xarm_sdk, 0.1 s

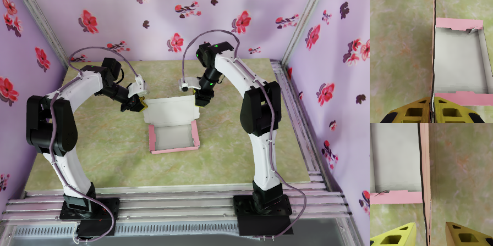R 376 -85 145, -10 36 -93, 99 9 -7, 25. L 356 116 148, 2 -71 -71, -99 -10 7, 1. Camera -181 -34 848, 54 0 -84, -2 -100 -1
right.set_servo_cartesian([376.2, -85.0, 144.8, -175.7, -21.7, 93.4])
right.set_gripper_position(228)
left.set_servo_cartesian([355.8, 116.2, 148.2, 174.4, -44.8, -80.5])
left.set_gripper_position(13)

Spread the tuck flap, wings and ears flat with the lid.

right.set_servo_cartesian([375.9, -85.1, 147.6, -175.7, -21.6, 93.4])
right.set_gripper_position(300)
left.set_gripper_position(0)
